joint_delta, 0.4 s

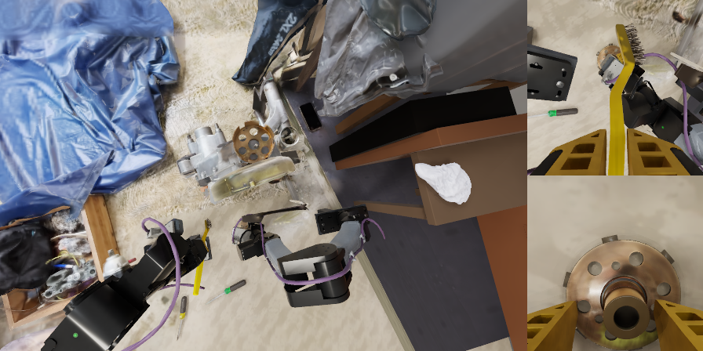R joints 95 137 53 12 7 21, -8 63 28, 10 32 -94, 95 -30 0, 53. L joints -51 39 46 -81 14 -76, 42 193 342, -3 -36 -93, 40 -86 32, 11. Camera 174 33 849, 8 -10 -99, -18 -98 9

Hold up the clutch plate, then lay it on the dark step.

R492504508490495497501 L500500500500500500489
